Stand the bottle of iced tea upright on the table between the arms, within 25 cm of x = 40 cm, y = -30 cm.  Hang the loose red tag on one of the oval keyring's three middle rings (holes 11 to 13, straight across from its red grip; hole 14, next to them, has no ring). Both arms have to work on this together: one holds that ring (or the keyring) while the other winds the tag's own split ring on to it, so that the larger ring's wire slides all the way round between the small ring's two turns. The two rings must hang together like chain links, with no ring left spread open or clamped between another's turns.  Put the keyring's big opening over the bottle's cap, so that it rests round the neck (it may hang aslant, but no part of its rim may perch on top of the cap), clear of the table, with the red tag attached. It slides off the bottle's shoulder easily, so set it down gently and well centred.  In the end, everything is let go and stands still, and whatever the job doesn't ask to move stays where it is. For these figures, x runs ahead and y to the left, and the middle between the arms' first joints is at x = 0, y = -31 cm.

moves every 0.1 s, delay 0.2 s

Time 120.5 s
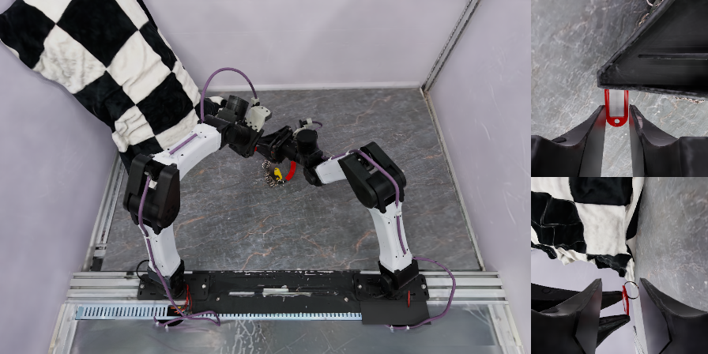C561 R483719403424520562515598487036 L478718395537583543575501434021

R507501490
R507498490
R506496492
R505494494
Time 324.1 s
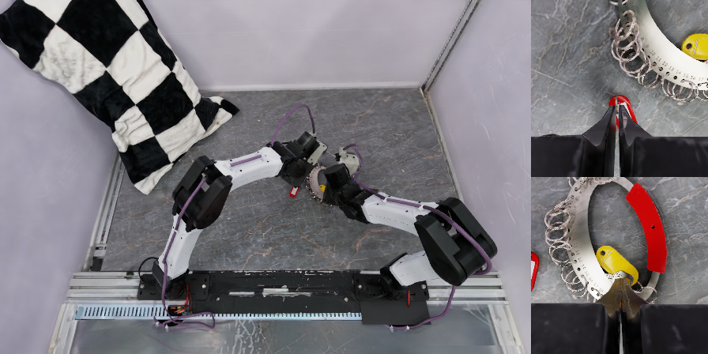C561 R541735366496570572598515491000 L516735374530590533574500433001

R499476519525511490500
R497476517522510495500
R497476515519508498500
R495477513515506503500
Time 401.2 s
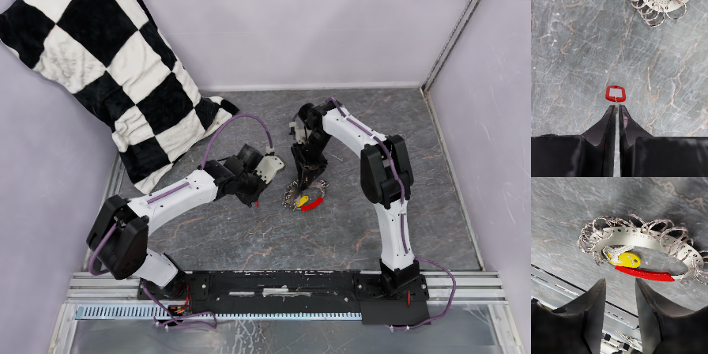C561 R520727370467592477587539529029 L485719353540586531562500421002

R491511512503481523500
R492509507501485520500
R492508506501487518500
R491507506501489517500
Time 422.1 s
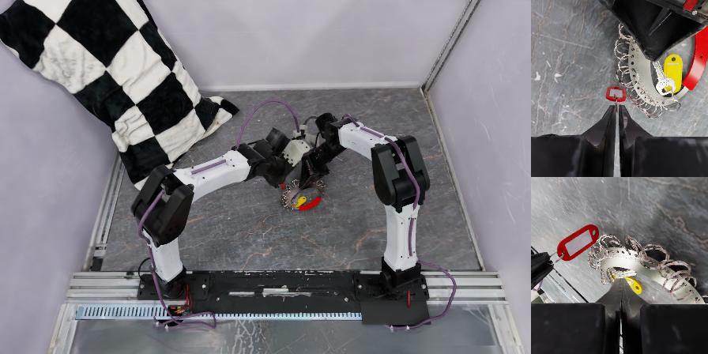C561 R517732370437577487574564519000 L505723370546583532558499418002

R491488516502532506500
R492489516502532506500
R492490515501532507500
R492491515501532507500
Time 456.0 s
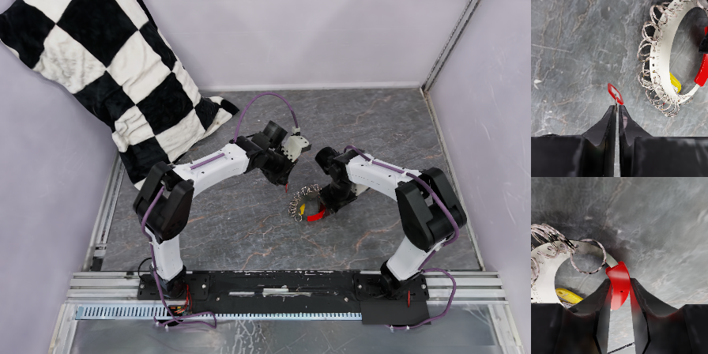C561 R536736347501600498553498415018 L507721368555581518554482418002

L502499495490498493499
L503499496493499494499
L503498496495500496499
L502498496496500497499
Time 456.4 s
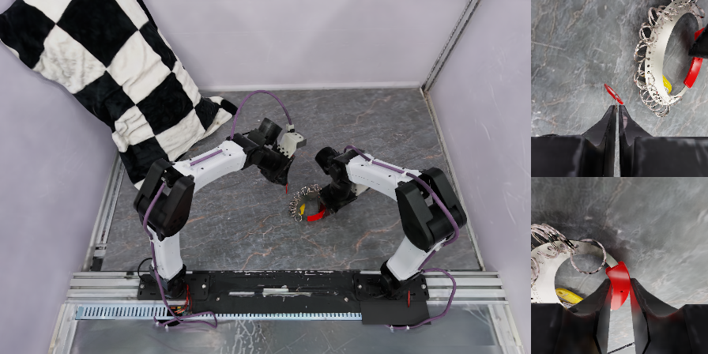C561 R536736347501600498553498415018 L507722368559579513556471423002

L502498497497500497499
L501499497497500497499
L501499498498501498499
hold
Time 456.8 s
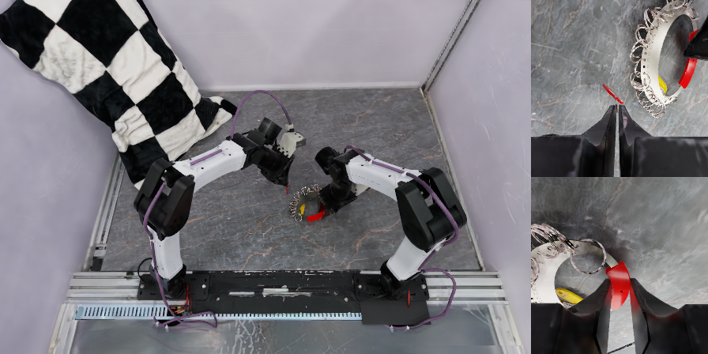C561 R536736347501600498553498415018 L507721367561579512556468424002

hold
hold
hold
hold
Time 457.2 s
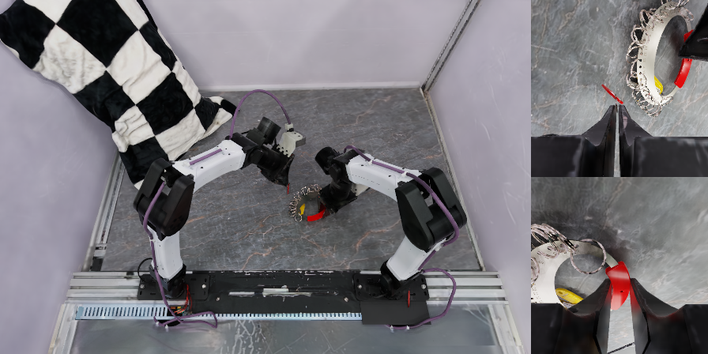C561 R536736347501600498553498415018 L508721367562578510555466424002

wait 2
R500497500
R500495500
R500488500
R500482501501500500490
R500477501
R501475500
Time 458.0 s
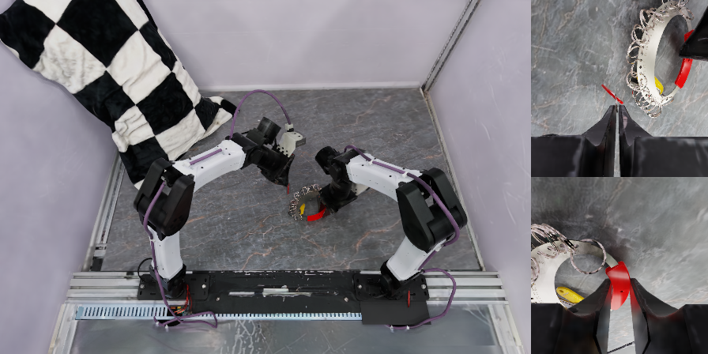C561 R536735348501600498553498415018 L508721367562578510555466424002

R502480497
R503486496
R503493495
R503496495
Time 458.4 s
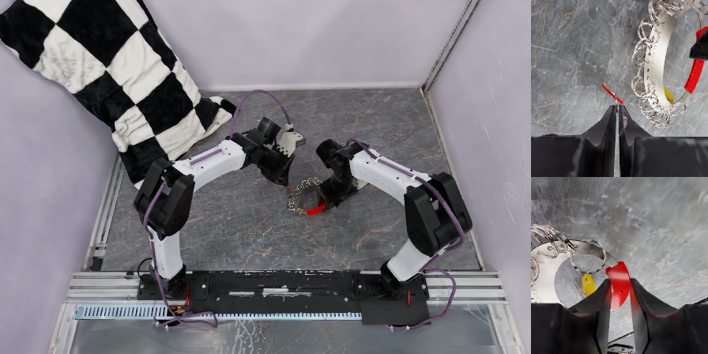C561 R536728349500600501553501415018 L508721367562578510555466424002

R502497497
R501498498
R501498499
R501498500
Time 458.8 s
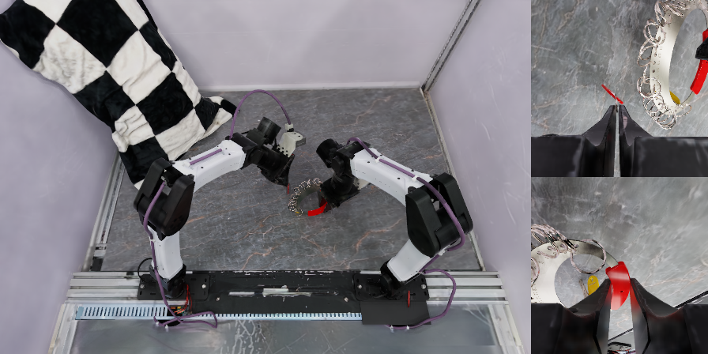C561 R536728348501600499553499415018 L508721367562578510555466424002

R501498500
hold
hold
hold
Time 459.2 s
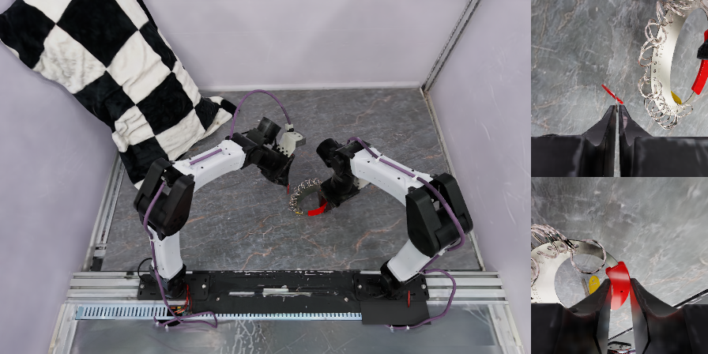C561 R536727348501600499553499415018 L508721367562578510555466424002

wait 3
L501501500
L502501500
L506502501499499500499
L510502501
L515502502500498500499
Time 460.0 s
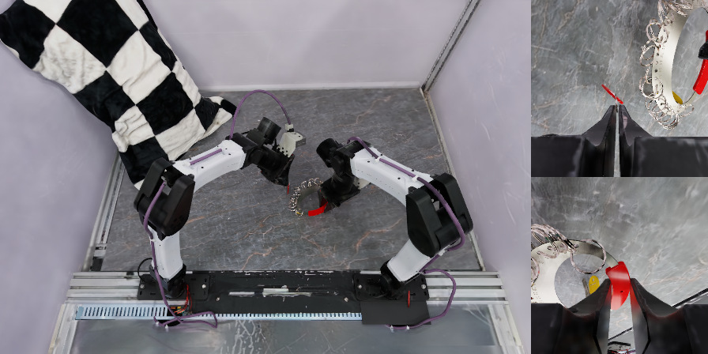C561 R536727348501600499553498415018 L508721367562578510555466424002

L517502503
L520501502500497499499
L520500502501497499499
L517499503501497499499
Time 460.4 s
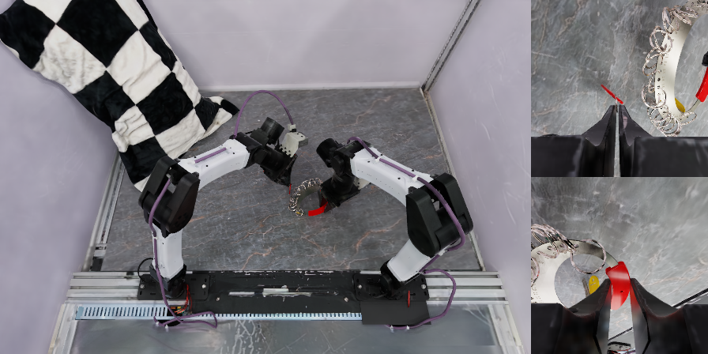C561 R536727348501600499553498415018 L510723368561579510556466424002

L516497504502497498499
L516496505502497498499
L515497505502497498499
L515497505502497498499
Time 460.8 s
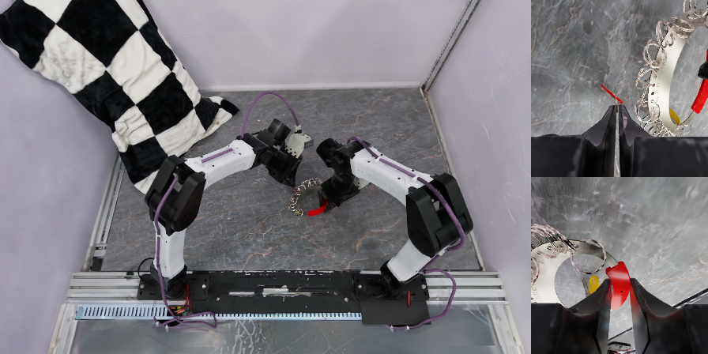C561 R536727348501600499553498415018 L513724368560579510557466425002

L514498504502497498499
L511497503501498498499
L510497503501498498499
L508496503502498498499
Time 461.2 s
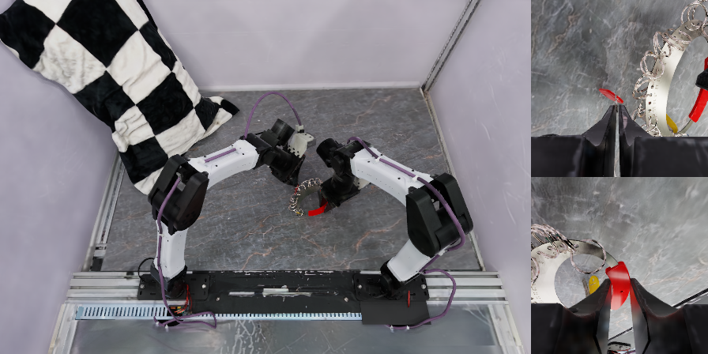C561 R536727348501600499553498415018 L515725368560579511558466426002

L507496502502499498499
L507496502
L507496502501499498499
L507496502
L505497502
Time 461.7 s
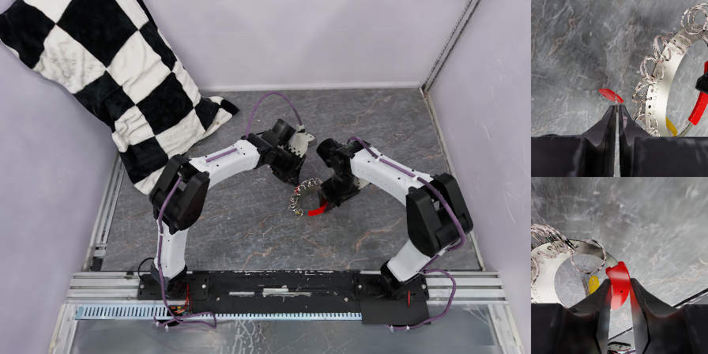C561 R536727348501600499553498415018 L516725369560579511558466426002

L504498502
hold
hold
hold
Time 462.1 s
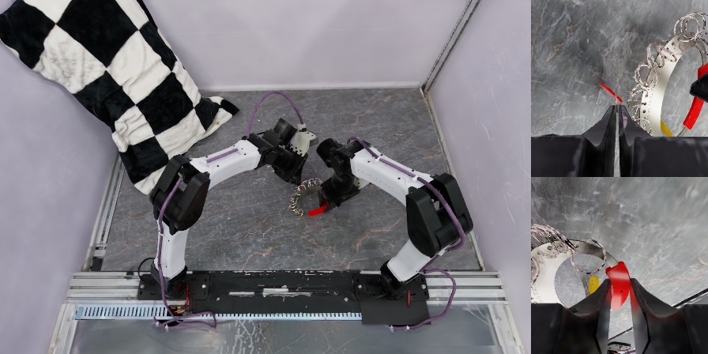C561 R536727348501600499553498415018 L518724369561578512558466426002

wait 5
L499500499500502500499
L499500498500503501499
L500499497499506501499
L500499496498509502499
L499500492497511503499
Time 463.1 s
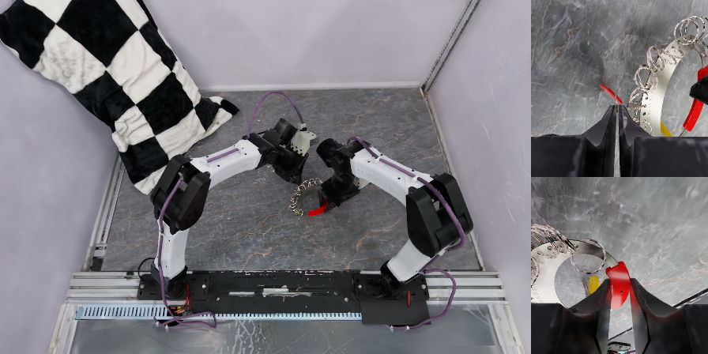C561 R536727348501600499553498415018 L518723370561578513558466426002

L497502489496513504499
L495503487495512504499
L495503486495511504499
L494503487495508503499
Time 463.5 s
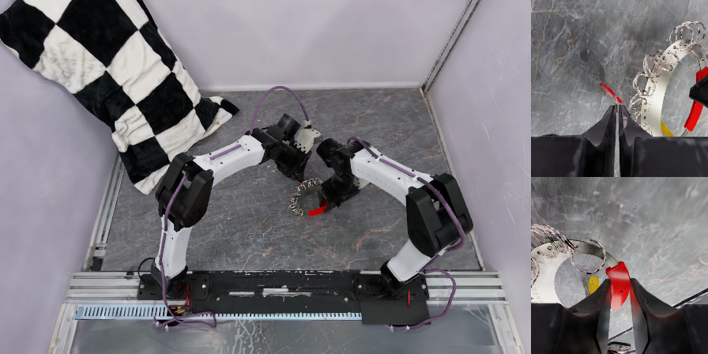C561 R536727348501600499553498415018 L520722371561579509554468422002

L494502487496506502499
L495502488496505501499
L496502489496504500499
L497501491496503500499
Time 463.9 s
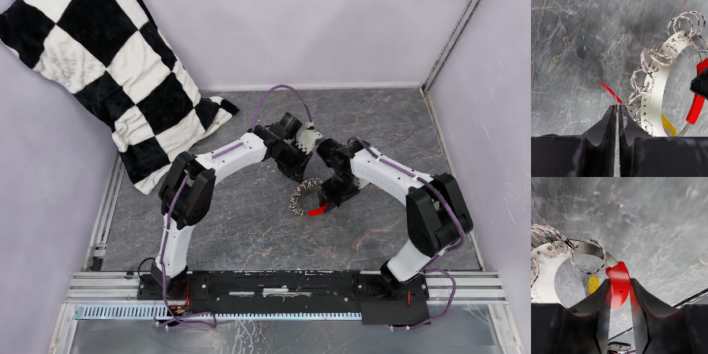C561 R536727348501600499553498415018 L519723370559580505550468420002

L498501494497502500499
L498501496
L499501499
hold
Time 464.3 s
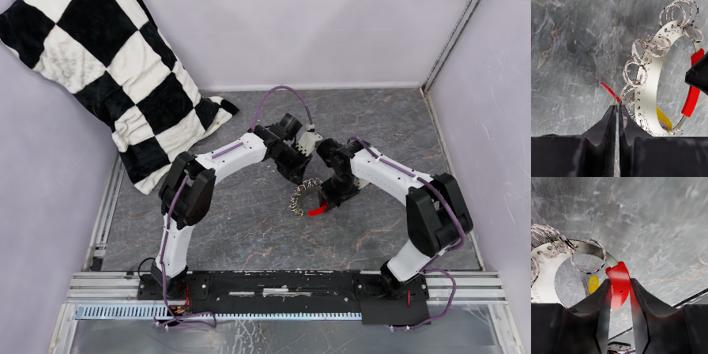C561 R536727348501600499553498415018 L519723368559580501548466419002

hold
L499500500
L500499499
hold
L500499498
L499499499
L499499499
L499499499
L499499499
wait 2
L499499499
L500499498
L500498499
L500497500
L500497501
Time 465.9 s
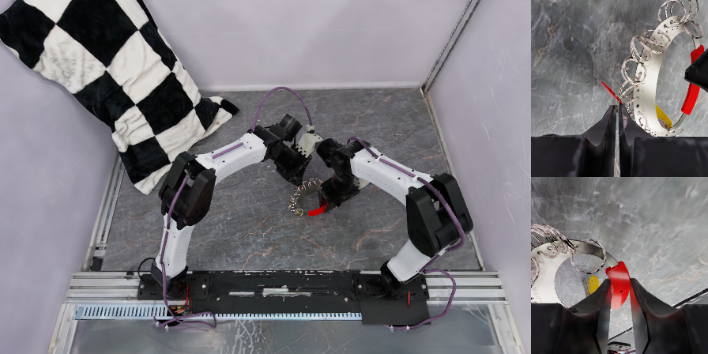C561 R536727348501600499553498415018 L518723367559581500547465419002

L500497501
L500497501
L500496501
L500495500
L501495500
L501494499
L501494499
L501494499
L501495499
L501496499
L501496499
L501496499
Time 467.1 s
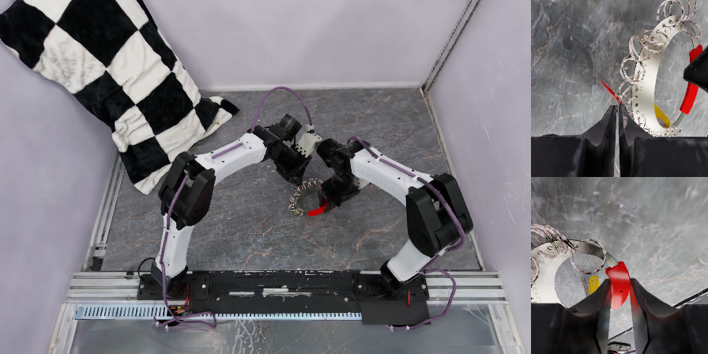C561 R536727348501600499553498415018 L518723367559580500547465419002

L500498500
L500499500
hold
hold
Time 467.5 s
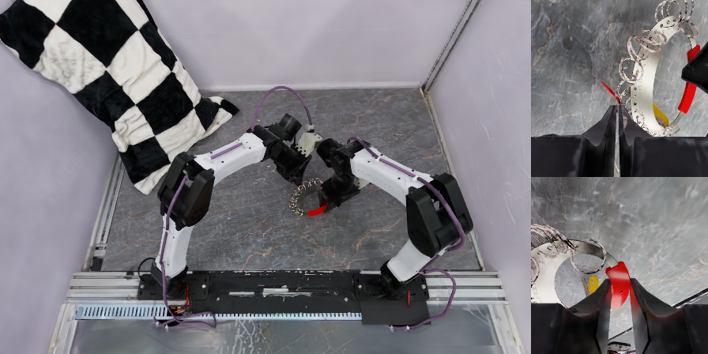C561 R536727348501600499553498415018 L518722367560580500547465419002

L500499500
L500498500
L499498500
L499497500
L499498500
L500498500
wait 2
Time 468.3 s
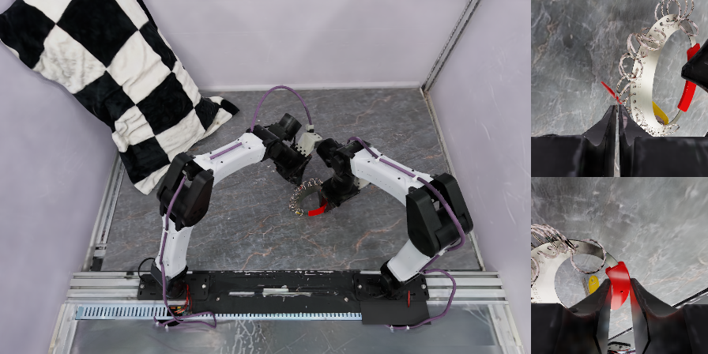C561 R536727348501600499553498415018 L518722367559581500548465419002

hold
hold
L501498500
L501498499
L501498499
L501498499
L501499499
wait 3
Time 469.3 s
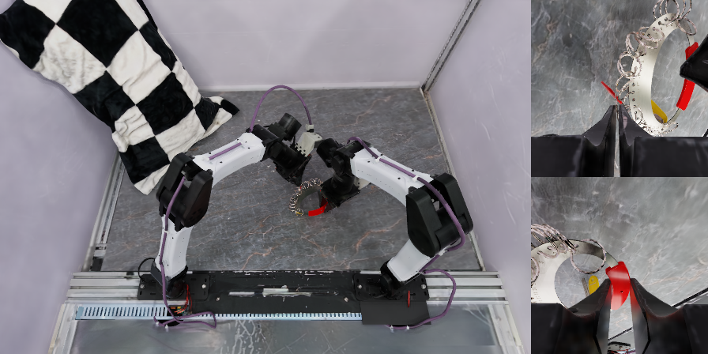C561 R537727348501600499553498415018 L518721366559581500548465419002

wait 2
L500501501
L500501502
L498503505
L496504508
L491504511
L486504514
L479504515
L474504516
L475504514
L478504509
L481503505
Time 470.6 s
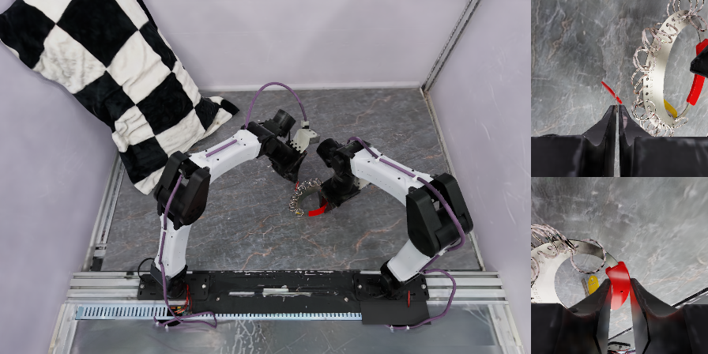C561 R537727348501600498553498415018 L514721370560580501548465419002

L482503503
L482503504
L483503504
L484503504
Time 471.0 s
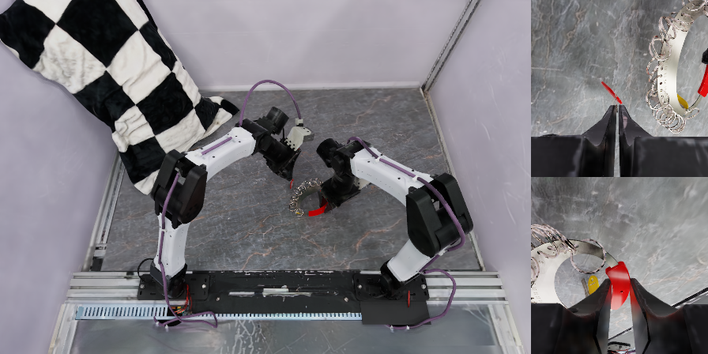C561 R537727348501600498553498415018 L511721372560580501547465419002

L484504504
L485503503
L487503502
L490504501
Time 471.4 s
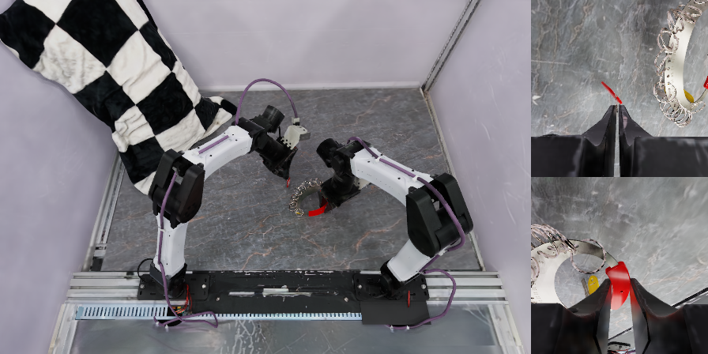C561 R537727348501600498553498415018 L508721373560580501547466419002

L491504500
L492504500
L492504500
L493503501
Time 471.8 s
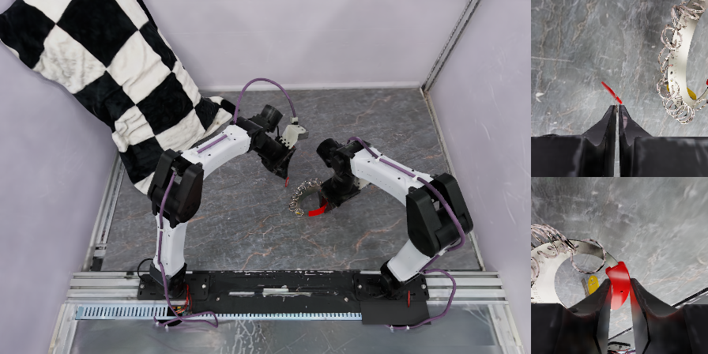C561 R537727348501600498553498415018 L507721373560580501547466419002

L495502501
L498501500
hold
hold
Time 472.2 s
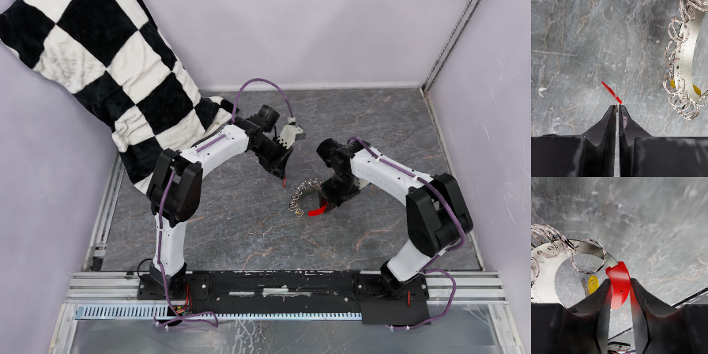C561 R537727348501600498553498415018 L505722373560580500547465419002

hold
R498502500
R497503501
R495508503499501500490
R492512505
R489518506497501499490
R487521507496500499490
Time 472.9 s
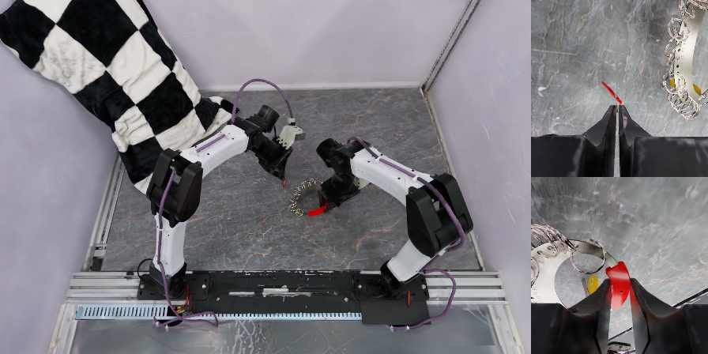C561 R536727348501600499553499415018 L505722373560580500547465419002

R488517506497500499490
R488513507
R488511507499501501490
R489511506
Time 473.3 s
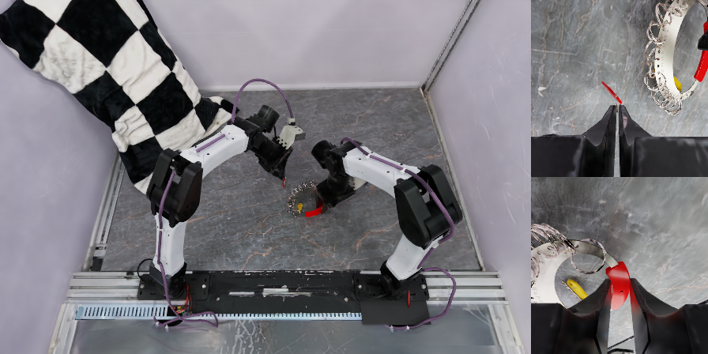C561 R534732350503600496553495415018 L505722373560580500547465419002

R491513505
R491512503
R492510502
R493510501
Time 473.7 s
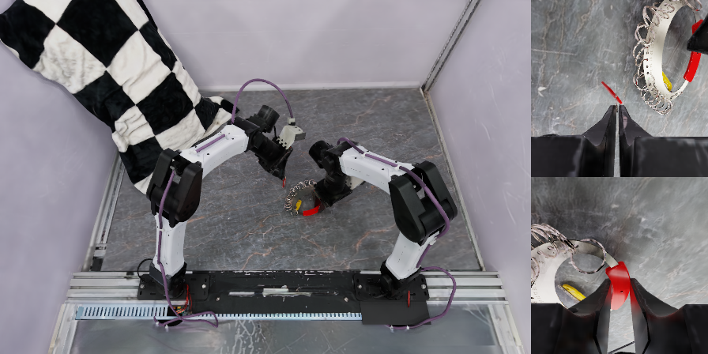C561 R533734351503600496553496415018 L505722373560580500547465419002

R494511500
R495511498
R496511497497500499490
R496510496497500499490
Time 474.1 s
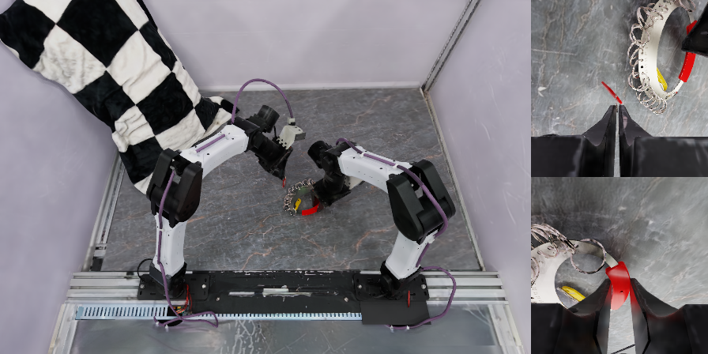C561 R532736352502600497553496415018 L505722373560580500547465419002

R497509495496500499490
R497508496497500499490
R498507496497500500490
R497507497
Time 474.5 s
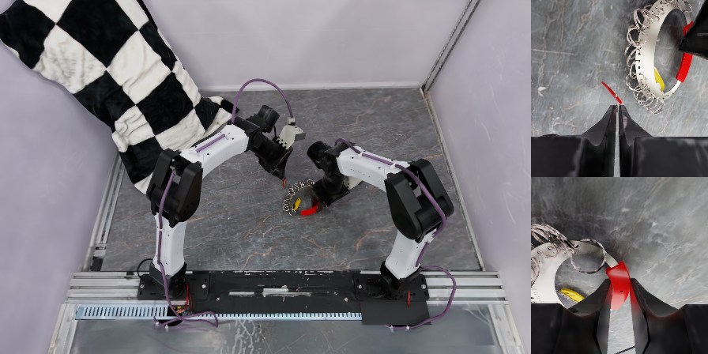C561 R532736352502600497553496415018 L505722373560580500547465419002

R497506497
R498504498
R499501499
hold
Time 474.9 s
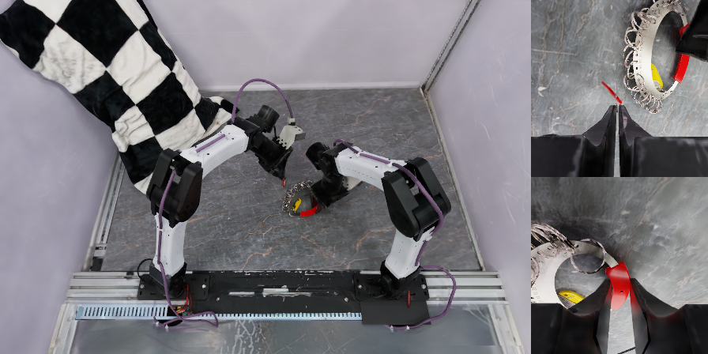C561 R531738352502600495553495415018 L505722373560580500547465419002

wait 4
R500501500
R500502500
hold
hold
hold
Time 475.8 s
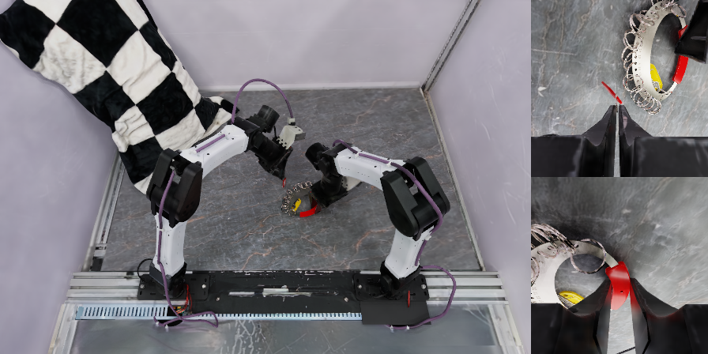C561 R531738352502600495553495415018 L505722373560580500547465419001

hold
R501502499
R501502499
R501501499
R501501498
R501501498
R501501498
R501501498
R501501498
R501501498
R501501499499500499514
R501501499500500499513
R501501499500500499512
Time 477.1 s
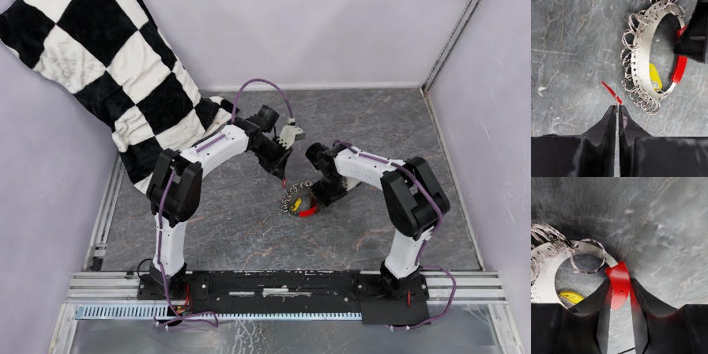C561 R531738352502600495553495415018 L505722373560580500547465419001

hold
hold
hold
hold
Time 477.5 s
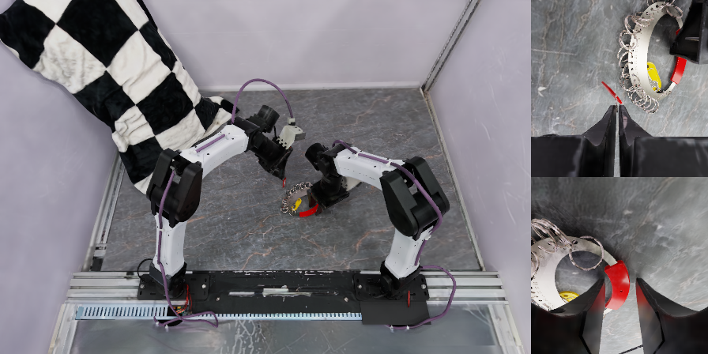C561 R531739352502600495553495415030 L505722373560580500547465419001

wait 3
R501495501
R501490501
R501481501
R500472501
R499468504
R498466505503500501500
R499473504503500501500
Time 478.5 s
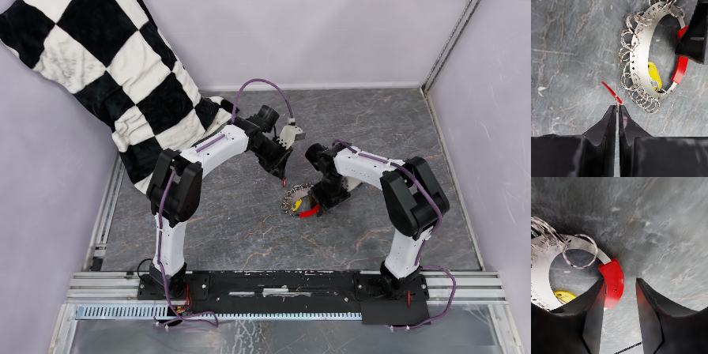C561 R532737350503600492553492415030 L505722373560580500547465419001

R499480503
R499486504
R498487505503500501500
R498487507503500502500
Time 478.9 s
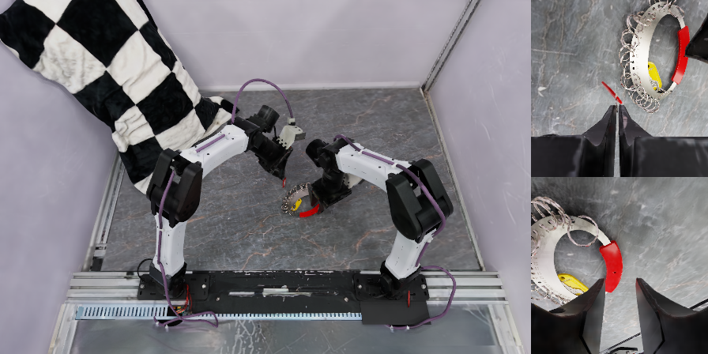C561 R532733350504600492553492415030 L505722373560580500547465419001

R497487507503500502500
R497488506503500502500
R499491504
R500496502
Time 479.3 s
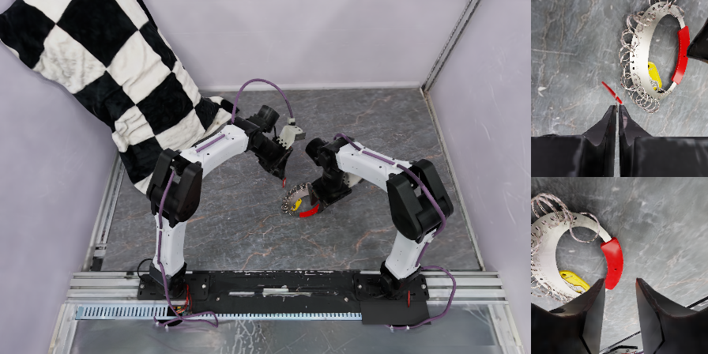C561 R531731351503600493553492415030 L505722373560580500547465419001

hold
hold
hold
hold
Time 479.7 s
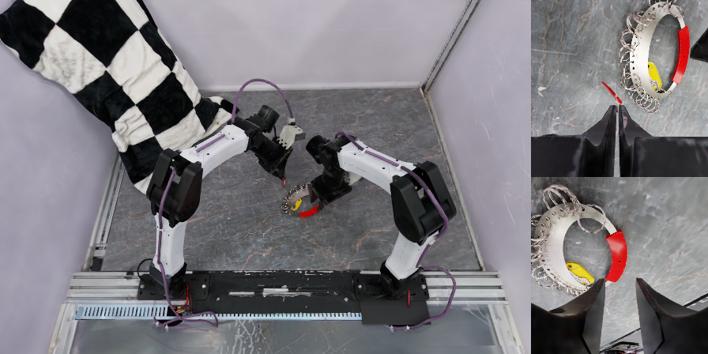C561 R531729351502600495553495415030 L505722373560580500547465419001

hold
R499501502502500501470
R497501503505500502470
R494501507511501506482
R492501510516502509500
R491500512521502511500
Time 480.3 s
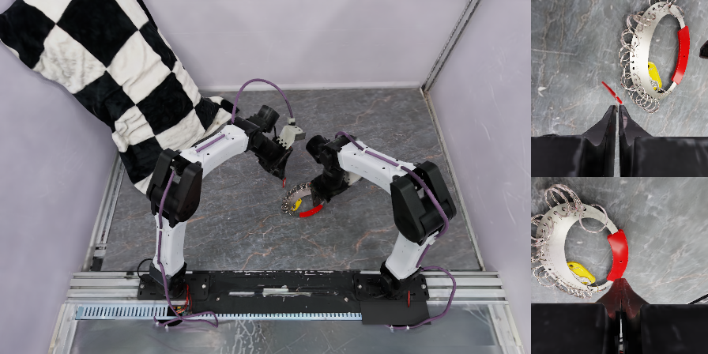C561 R530729352501600496553496415000 L505722373560580500547465419001

R488499517524503513500
R484500521526503514500
R482501522527503515500
R481501524527503515500
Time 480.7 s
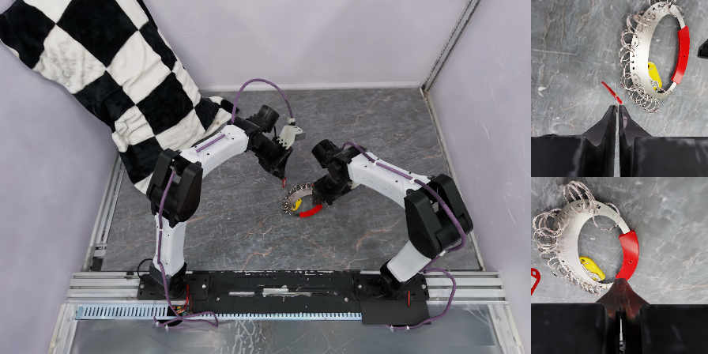C561 R530729353492599513551515415000 L505722373560580500547465419001

R480500525528504516500
R480498526528504516500
R481496526527503515500
R482493524524503513500
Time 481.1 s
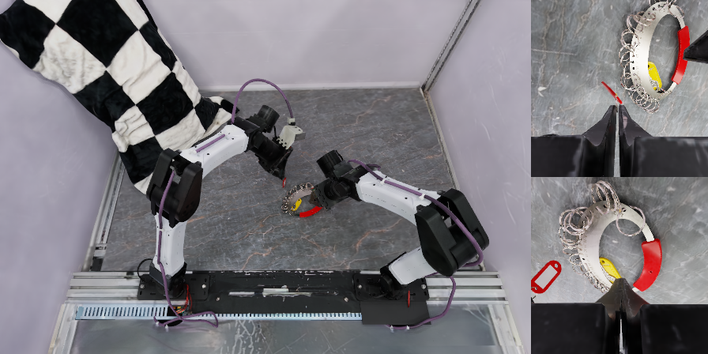C561 R527731356482593533546538420000 L505722373560580500547465419001

R483491523522503513500
R484491521521503513500
R486491518520502512500
R487491517519502511500
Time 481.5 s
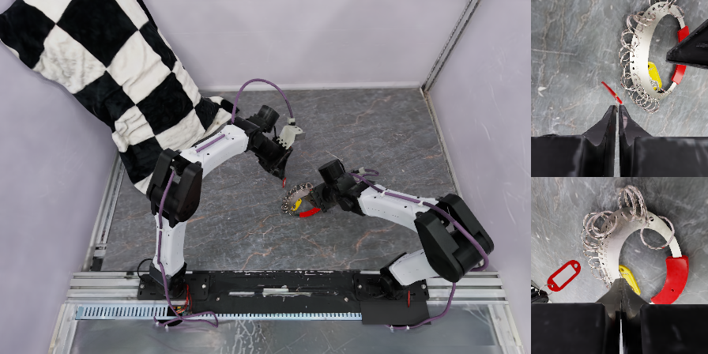C561 R524733360475583549540555427000 L505722373560580500547465419001

R488490516518502511500
R490491512514501509500
R493493509509501506500
R494495506506501504500
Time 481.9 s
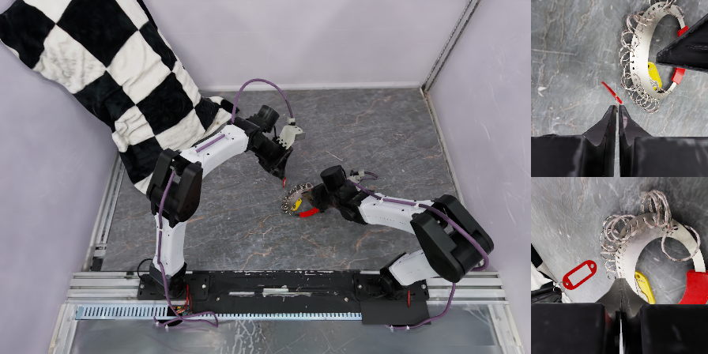C561 R522732363469574560535568435000 L505722373560580500547465419001

R495498503504500503500
R496499502504500503500
R496500501503500502500
R498501501
